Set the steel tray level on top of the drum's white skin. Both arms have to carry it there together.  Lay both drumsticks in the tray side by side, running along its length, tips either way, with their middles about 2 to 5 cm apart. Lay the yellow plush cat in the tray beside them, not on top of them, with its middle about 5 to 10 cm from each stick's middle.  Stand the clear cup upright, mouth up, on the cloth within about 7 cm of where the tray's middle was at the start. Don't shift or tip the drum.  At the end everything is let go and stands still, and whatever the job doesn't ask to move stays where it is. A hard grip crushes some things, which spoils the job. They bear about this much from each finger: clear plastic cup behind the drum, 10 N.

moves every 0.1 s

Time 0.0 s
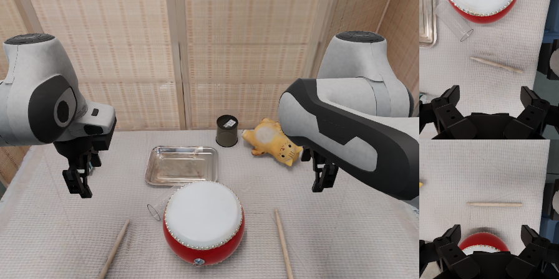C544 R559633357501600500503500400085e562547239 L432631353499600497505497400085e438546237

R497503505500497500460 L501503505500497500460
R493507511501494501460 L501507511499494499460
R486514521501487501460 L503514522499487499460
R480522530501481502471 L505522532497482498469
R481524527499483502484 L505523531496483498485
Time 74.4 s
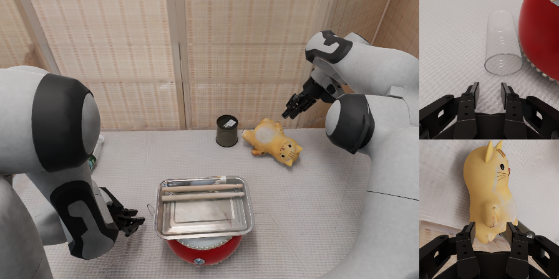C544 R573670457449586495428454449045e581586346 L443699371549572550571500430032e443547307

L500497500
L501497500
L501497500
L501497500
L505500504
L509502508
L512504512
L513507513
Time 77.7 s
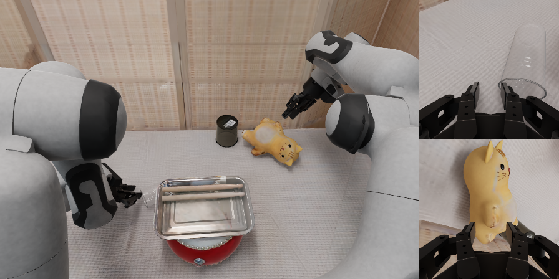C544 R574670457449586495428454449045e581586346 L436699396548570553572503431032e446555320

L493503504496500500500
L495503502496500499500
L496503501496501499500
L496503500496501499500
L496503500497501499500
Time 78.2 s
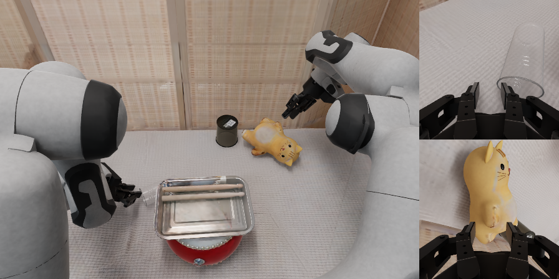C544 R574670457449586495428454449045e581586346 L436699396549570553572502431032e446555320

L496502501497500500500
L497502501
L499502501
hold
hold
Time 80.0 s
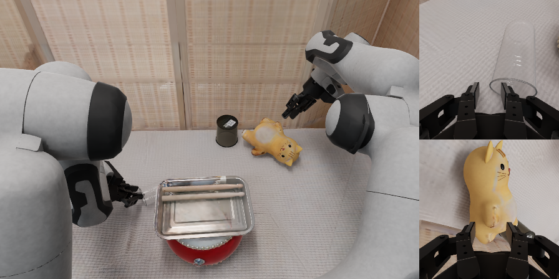C544 R574670457449586495428454449045e581586346 L439700396553571545565500424032e447557321

L504501514500510499500
L499502518500509499500
L495502521501508499500
L492503522501508499500
L492503521501508499500
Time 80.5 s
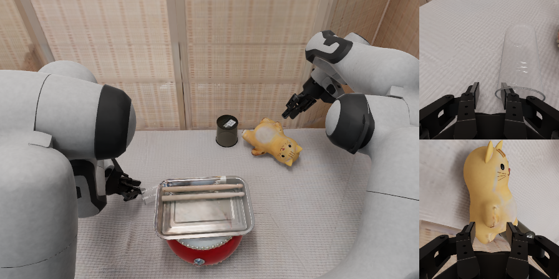C544 R574670457449586495428454449045e581586346 L439700401558572539556500417032e448559325

L493502521500507499500
L494501520500506499500
L495500519501506499500
L496500516501505499500
L497500514501504498500
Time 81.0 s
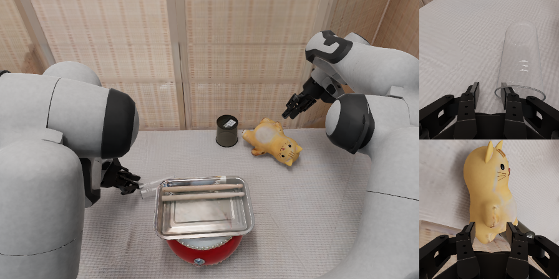C544 R574670457449586495428454449045e581586346 L437701407560572535550500413032e447563329

L490495506501503498500
L483489500
L475482494
L470475491
L477472492499501503540
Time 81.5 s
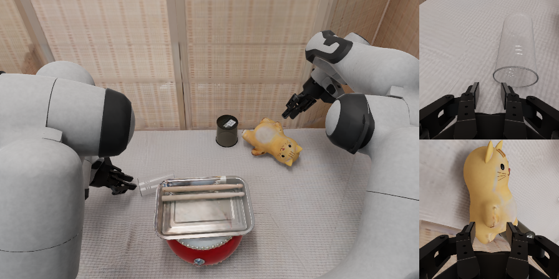C544 R574670457449586495428454449045e581586346 L429700405560574531547499412032e446563329

L487469494498502507540
L500469497496503513540
L509471499496504518532
L517474498495505520519
L521477494494505521507
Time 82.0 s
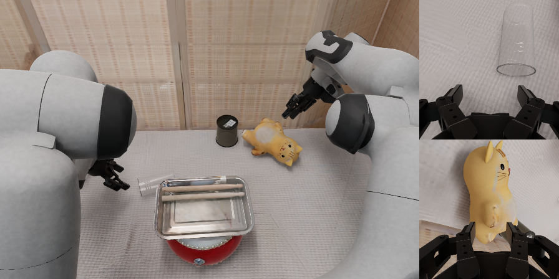C544 R574670457449586495428454449045e581586346 L427694406544588520542500409077e449558323

L524479490494505521500
L525479488494505521500
L527480487495505518500
L526481487495504515500
L522484487496503512500
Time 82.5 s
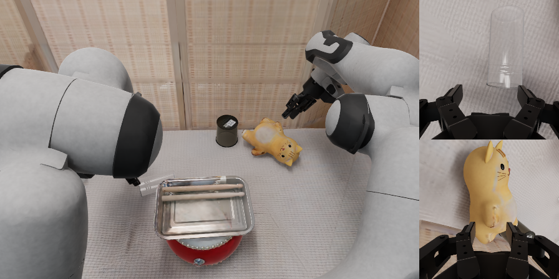C544 R574670457449586495428454449045e581586346 L437689405518598507535501406077e459555315

L515487488498502508500
L511489489498502506500
L508490488498502505500
L507491489498502505500
L508492489498501505500
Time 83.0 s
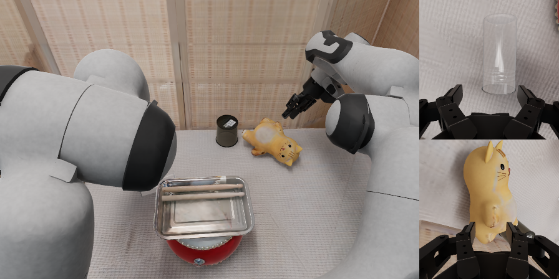C544 R574670457449586495428454449045e581586346 L442687405506600503532501405077e464555312

L509493489498501504500
L509495490497501504500
L508496490497502504500
L504497490497501502500
L501499492
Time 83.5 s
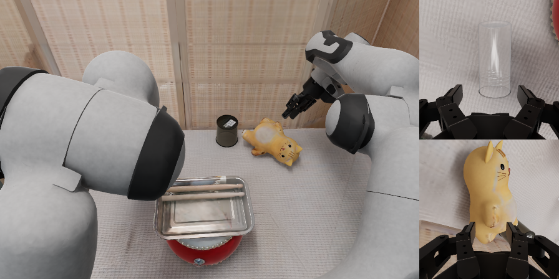C544 R574670457449586495428454449045e581586346 L445685404499600501531501405077e466554309

L499500493
L497500493
L498500493
L498500493
L499500494
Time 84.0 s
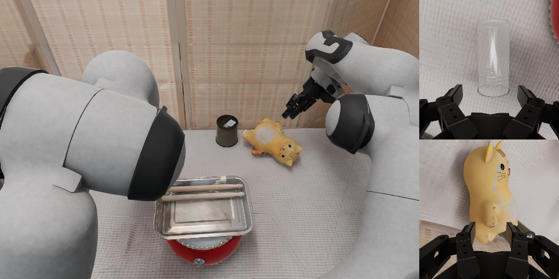C544 R574670457449586495428454449045e581586346 L445685403499600500531500405077e467554309

L500500495
L501500497
L501499498
L502498499
L502498499
L502498499
L502498499
L502498499
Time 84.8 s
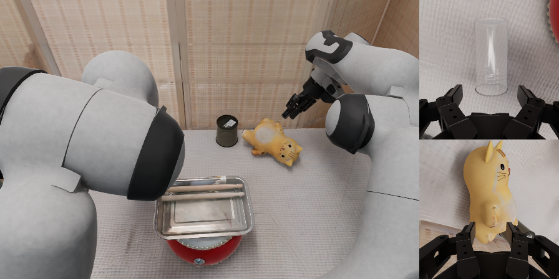C544 R574670457448586495428454449045e581586346 L444685402499600499531500405077e466554309

L502498499
L501499500
hold
hold
hold
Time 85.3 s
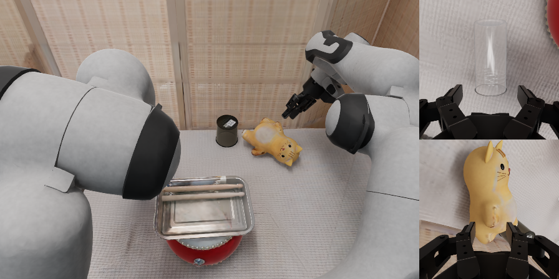C544 R573670457448586495428454449045e581586346 L445685402500600500531499405077e465553309

hold
hold
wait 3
R497505501 L500511500500499501500
R494510502 L500522499500497501500
R491514503 L499535500501497501500
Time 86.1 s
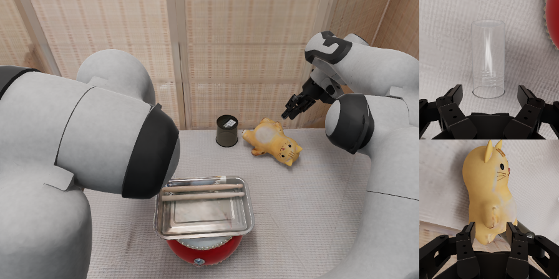C544 R573671457448585495428453449045e581587347 L446687401501600499532499405077e465554310

R491516504 L498543501501497501500
R493514505 L495540503
R493513505 L493540505
R493511505 L493536507501501503500
R494509505 L494530509502502502500
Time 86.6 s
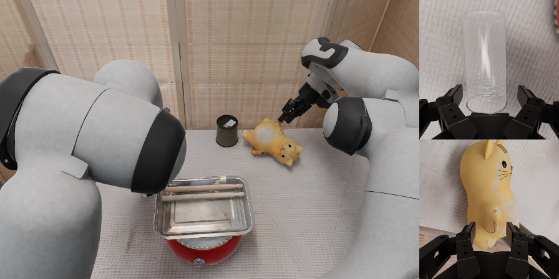C544 R570675457447585494429452449045e581589348 L446697399501600498535498406077e466558315

R493510504 L495527510502502502500
R492512504 L495524511
R493510503 L496519512
R494510502 L496518512501502502490
R495508502 L496517512501502502490
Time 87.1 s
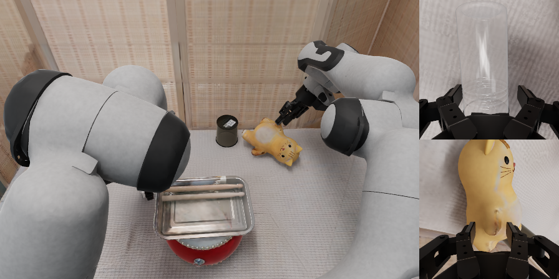C544 R568678457447585494429452449045e580590348 L446702399501600498535498406072e467560317

R495507501 L496517512502502501490
R495507501 L496518511
R495508501 L495518511
R495508501 L494517510
R494508501 L495517511
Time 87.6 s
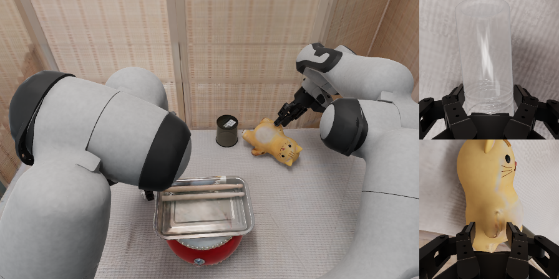C544 R567680457447585494429452449045e580590348 L446704399502600499535498406067e468561318

R494508501 L495517511
R495507501 L496516511
R497505501 L495515510
R498504501 L495513510
R498503501 L495512510
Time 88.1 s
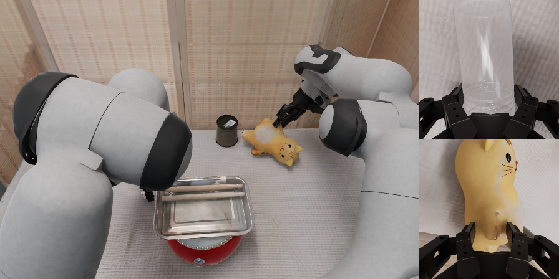C544 R567681457447585494429452449045e580590349 L446705399501600499535498406067e468562319

R498503501 L495512511
R498503501 L495512511
R498502500 L495512509
L495510505
L497507502
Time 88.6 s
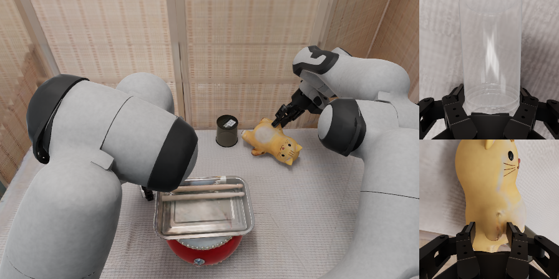C544 R566682458448585496428453449045e579590349 L445707401501600500533500406067e470565321

R501500497 L499503501
R502499497 L499502501
R502499497 L499502501
R501499498 L499502501
L499502501
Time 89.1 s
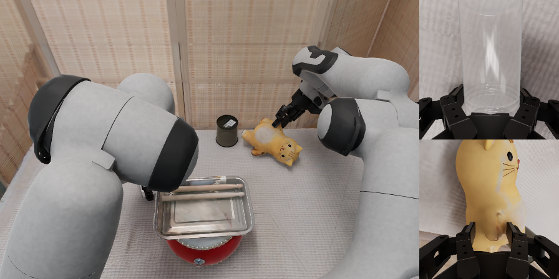C544 R566682458448586496428454449045e579590349 L445707401501600500533500406067e470565321

L499502501
L499502501
L499502501
R500500500500500501460 L499500501
R500500500500500501460 L499498501
R500500500499500500460 L499497501
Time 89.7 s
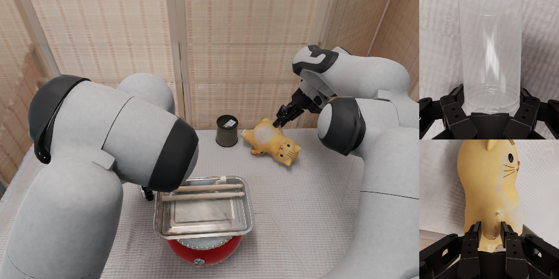C544 R566681458448585496428454449025e579589348 L445707401501600500533500406067e470565321

R501503499499500500472 L499497501
R500505498499500500478 L499497501500499501492
R500505499499500500478 L499497500500499501492
R500504499499500500478 L499497500500499501492
R500504499 L500498497
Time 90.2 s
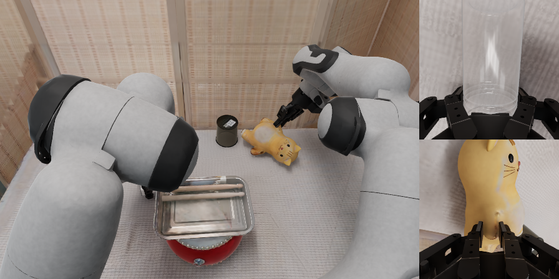C544 R566681458448585496428454449022e579589348 L445707402500600501533500406059e470565321

R500504499 L500498496
R500504499 L500498496
R500504499 L500498496
R500504499 L500498496
R500504499 L500498496
R500504500 L500498496
R500504500 L500498496
R500504500 L500498496
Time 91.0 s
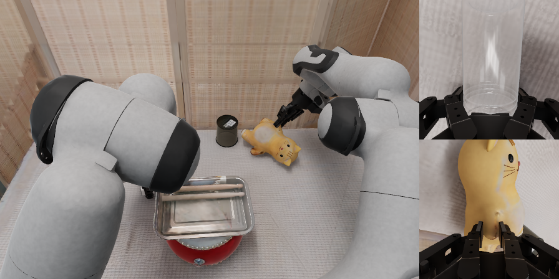C544 R566681458448585496428454449022e579589348 L445707402500600501533501406059e471565321

R500504500 L500498496
R500504500 L499498497
R500504500 L499498498
R500504500 L500498498
R500504500 L501498499
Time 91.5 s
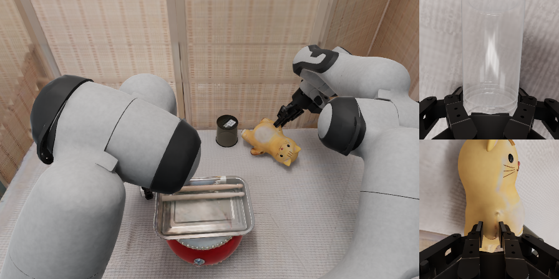C544 R566681458448585496428454449022e579589348 L445707402499600500534500406059e471565321

R500503500 L501498499
R500503500 L501498499
R500503500 L501498499
R500503500 L501498499
R500503500 L501498500
R500503500 L501498500
R500503500 L501498500
R500503500 L501498500
R500503500 L501498500
R500503500 L501498500
R500503500
R500503500
R501494497
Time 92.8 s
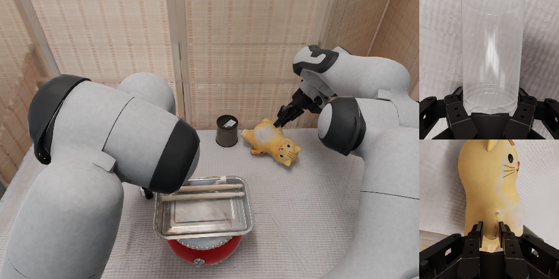C544 R566681457448585496428454449022e579589348 L445706401500600500534500406059e470564321

R503484494
R502470488499499500490
R501458482499498500490
R501450481500497500490
R493447477500495500490 L500489499
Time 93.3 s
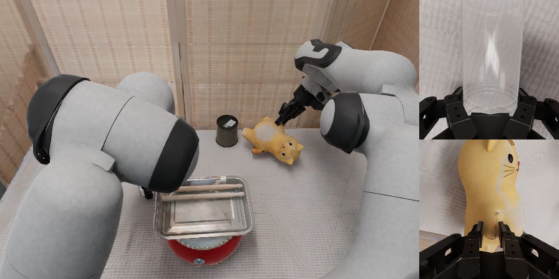C544 R566674454448585493429453448022e578584346 L445706401500600500534500406059e470564320

R486450473500493501490 L498478498
R480456470500491501490 L492474494494495500500
R476460469500490501490 L486472490489489500500
R473462469499489500490 L485476489484484500500
R472463469499489500490 L486480493483482501500
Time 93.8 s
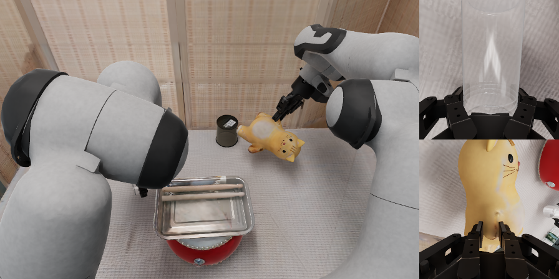C544 R559662444447583486436449442022e576573340 L441698397502599487544487411059e466560318

R473462470500489499490 L490480498482482502500
R475462470500489499490 L491480502481482503500
R477462469500489498490 L491476505481482504500
R478463468500488498490 L490473508481482505500
R478464468500488498490 L490472510481483506500
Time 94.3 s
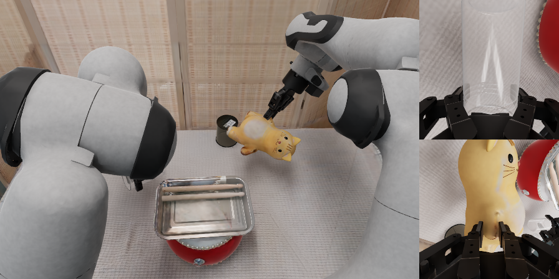C544 R549651434447582478445447436022e573565334 L438686392511592463563465431059e462560320

R477464468500488498490 L492472511480483506500
R477465469500489497490 L496478512480483506500
R477465469500489497490 L499484513480484506500
R477466468500488497490 L503491515479484506500
R477467468501488497490 L508496516479484505500
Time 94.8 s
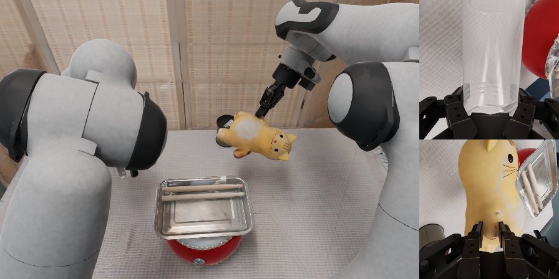C544 R539641424449581469454445430022e569559328 L437672391521580444578452460059e458565327

R477470467501488498490 L513500519479484504500
R477472466501488498490 L518502521480483502500
R476474465500488497490 L523505523480483502500
R476476465500488497490 L526506524480483501500
R475481464500487497490 L530508525480483501500
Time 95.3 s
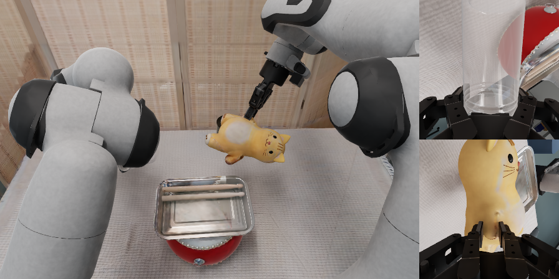C544 R528634412453579461465443426022e565554322 L441666394535563431584447494059e452576338

R474485464501487497490 L532510526480484501500
R474488464501487497490 L536512526480484500500
R474491463501488497490 L538514526480484500500
R475493463501488498490 L540516526480484500500
R475495463501488498490 L541517526480484500500
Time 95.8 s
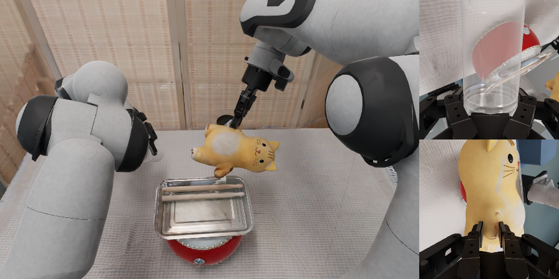C544 R517632400458578453476441423022e562550317 L452665400553545428581450530059e445589346

R475497463501488498490 L541518525480484500500
R475499464501488498490 L541518524480485499500
R474500464501488498490 L540518522480485499500
R474501465502488498490 L540517521480484499500
R474502466502489498490 L540516520480484498500
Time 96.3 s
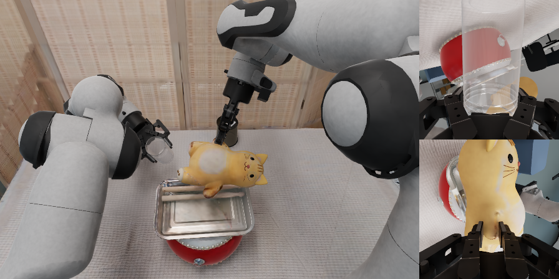C544 R506634386464576445488438422022e558548313 L464666408570527434571463560059e438599350

R474502467503489498490 L540515519481483498500
R474502468503489498490 L540515520481483498500
R474502469503490499490 L541516520481482499500
R475503471503490499490 L541516520481481499500
R478503474503491499490 L540516518482482499500
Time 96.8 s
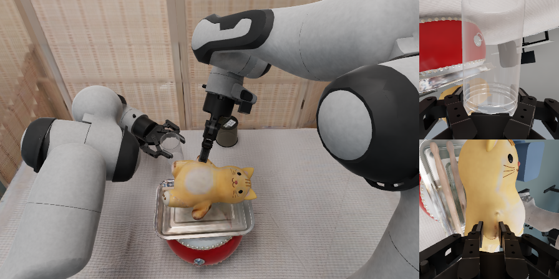C544 R495637374472574440498437423022e555547310 L475667414583512446556480581059e437603351

R483501480503493499490 L534515515485485498500
R488501486504495499490 L530515513487486498500
R492500490504496499490 L527514512488486499500
R494500493504497499490 L525513512489487499500
R495499494504497499490 L523512510491488499500
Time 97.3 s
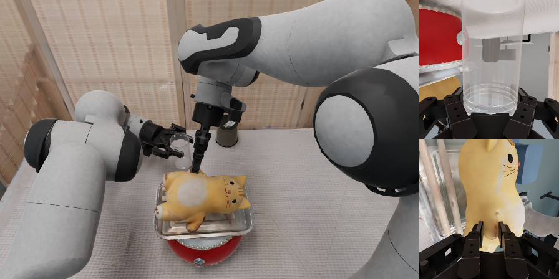C544 R491640368475574438502436423022e553546309 L482670418590504457543494590059e438603351

R497498496504498499490 L520509508494491499500
R497498497504498499490 L518509507495492499500
R497499498504498499490 L516511506496493499500
R497500498504498500490 L516513506497493499500
R496501497504498500490 L516515506497494499500
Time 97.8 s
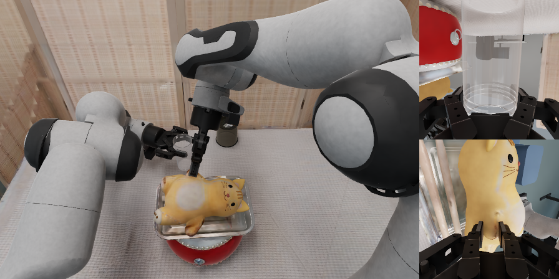C544 R490642367476574437503436423022e553546309 L484672419592501461539498592059e439603351

R497500498504498499490 L515514506497494499500
R497498499503498499490 L514512506498495499500
R498496500503498499490 L513511506499496499500
R498496501504499499490 L512510506499496499500
R499495502504499499490 L512510506499496500500
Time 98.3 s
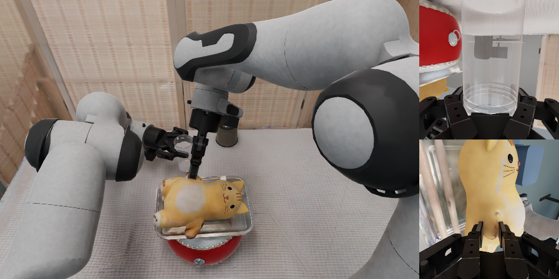C544 R489643366476574437504436423022e553546309 L485672419593500463537500593059e439603351

R499495502504499499490 L512510506499496500500
R500495501503499499490 L510510503
R501496500 L508508501
R503498500 L503507500
R504500501 L500505501
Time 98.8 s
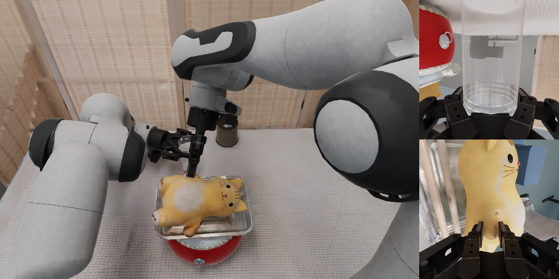C544 R488641366477576439505439421022e553546307 L488674420594500466534501594059e441603351

R503501500 L497503501
R502502500 L497502501
R502502500 L497501501
hold
hold
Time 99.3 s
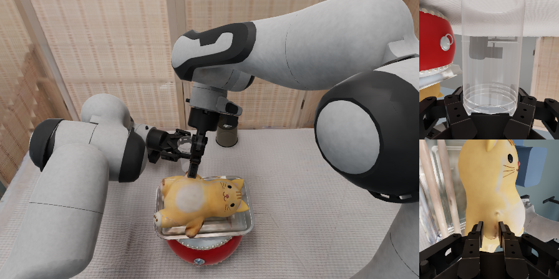C544 R489642366477576439504439421021e553545307 L487675421594500466534501594059e441603351

hold
hold
hold
hold
hold
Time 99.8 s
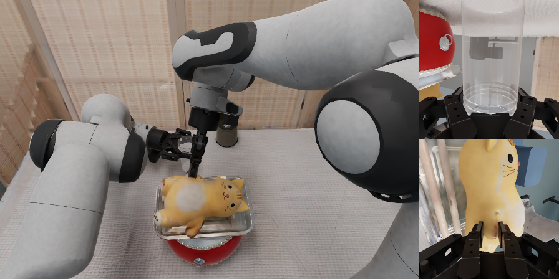C544 R489642366477576439504439421021e553545307 L488675421594500466534501594059e441604351

hold
hold
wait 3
R500506502500499500490 L499505500
R500512502500498500490 L500511500
R500516503500497501490 L500516500
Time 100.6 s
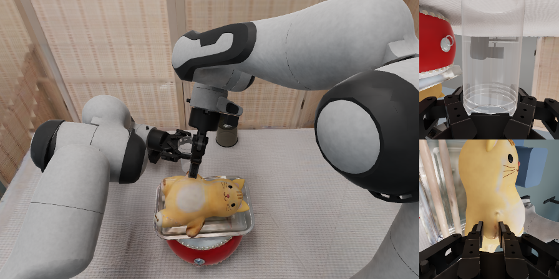C544 R490642367478577440504439421021e553546307 L488676421594500465535501594059e441605351

R500519503499496501490 L500518500
R500519503499497501490 L500516501
R499517504 L500513502
R498513503 L501508503
R498509502 L501503504
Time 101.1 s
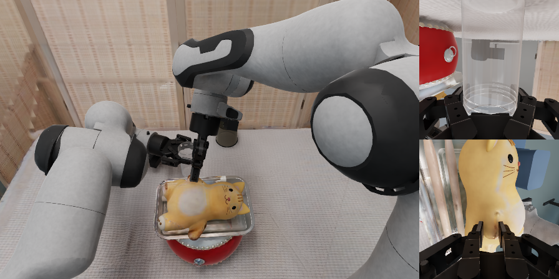C544 R490647367479576439506439421021e553547310 L487681420594500465535502594059e440609352

R498506502 L501501504
R499505502 L501500503
R499504502500498501514 L501500503501499499526
R498504501500499501512 L501500502501499499526
R498503501500499501512 L501500502501499499525
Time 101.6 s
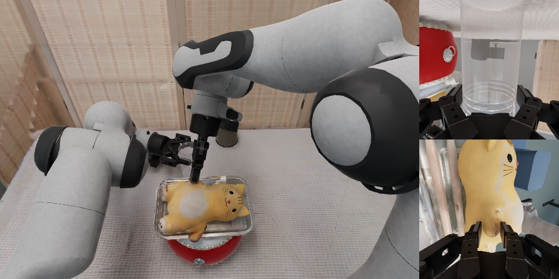C544 R490648367479576439507439421031e553547310 L487681420594500465535501594078e440609352

R498502501500499500505 L501501502501499499513
R498501501 L501502501
R498500501
R501492508 L495494502
R504484514 L489487505
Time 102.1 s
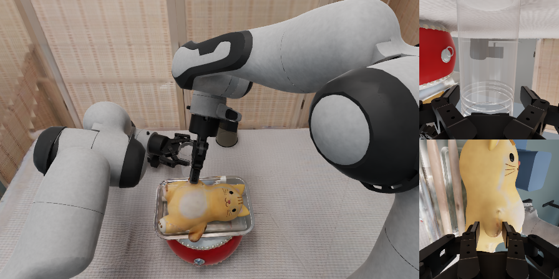C544 R490647368479577439508439421033e553547311 L487681421594499466534500594085e439609352

R507465521 L484470506
R510449523 L482454506
R510436520 L484440503
R509431516498502499500 L488432500497501502500
R508441510498502499500 L493439497497501503500
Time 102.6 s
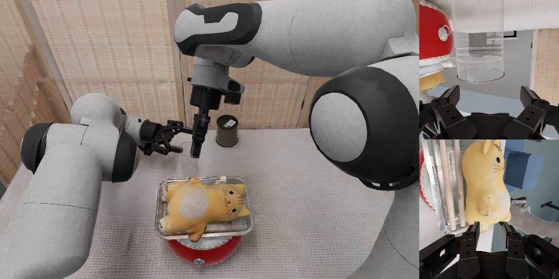C544 R491630375479577439510440421033e553547312 L482667426594499467533496594085e436604351

R506452506498502499500 L496450492496501503500
R505470501498503498500 L498469488496501503500
R504482498498503498500 L499483486495501502500
R504490496498502499500 L500492485495501502500
R504493495498502499500 L500495486494501502500
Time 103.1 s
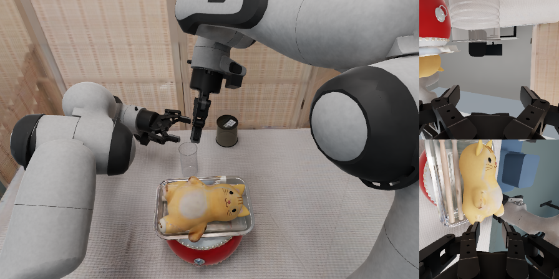C544 R491621377479577440509440420033e553547312 L481658426594500467533495594085e435598350

R504493495498502499500 L500495487495501502500
R504493495498502499500 L501493487495501502500
R503494496 L501493489496501502500
R502494498 L501494491497500501500
R501495498 L501496494
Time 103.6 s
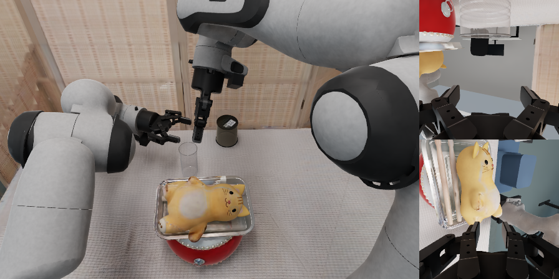C544 R493621377479576439508439421033e554547312 L481656424594500465535499594085e436595349

R500496498 L500500497
R499497498 L499503499
R498498498 L499505501
R498500498 L499505503
R498501498 L499503503
